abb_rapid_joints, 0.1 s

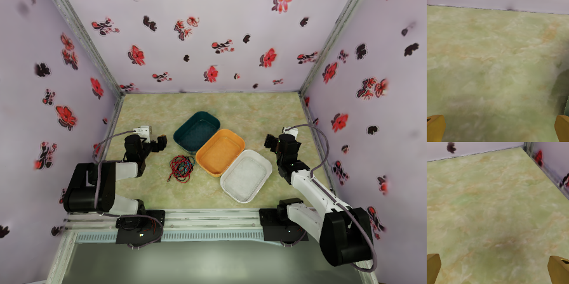R joints 9 58 23 4 23 14, 317 -325 131, 83 -27 -48, -31 -95 -1, 88. L joints 0 85 20 40 10 -3, 373 285 80, 89 -15 -43, -11 -99 12, 88. Camera -113 0 851, 50 -1 -86, -1 -100 0
T_ROB_R: MoveAbsJ [8.7,58.5,23.2,3.7,22.5,14.2], vmax, fine, tool0;
T_ROB_R: g_MoveTo 88.0;
T_ROB_L: MoveAbsJ [-0.4,85.0,20.2,39.7,9.6,-3.0], vmax, fine, tool0;
T_ROB_L: g_MoveTo 88.3;

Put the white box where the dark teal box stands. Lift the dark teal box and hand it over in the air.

T_ROB_R: MoveAbsJ [14.8,49.8,21.3,-7.1,22.6,11.0], vmax, fine, tool0;
T_ROB_R: g_MoveTo 82.0;
T_ROB_L: MoveAbsJ [-6.9,79.8,23.5,27.9,-1.5,-12.1], vmax, fine, tool0;
T_ROB_L: g_MoveTo 82.1;
